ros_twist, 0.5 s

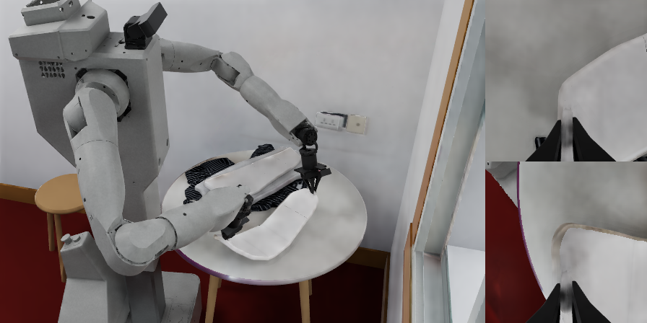R 367 -158 126, -26 23 -94, 62 78 2, 9. L 659 132 118, 18 -29 -94, -83 -56 1, 9. Camera 554 -1477 1336, -8 82 -56, 100 10 0

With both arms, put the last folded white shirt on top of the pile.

right_twist: {linear: {x: 0.001, y: 0.001, z: 0.096}, angular: {x: -0.01, y: 0.01, z: 0.00}}
right_gripper: {position: 0.000}
left_twist: {linear: {x: -0.006, y: -0.006, z: 0.100}, angular: {x: 0.00, y: 0.01, z: 0.00}}
left_gripper: {position: 0.000}
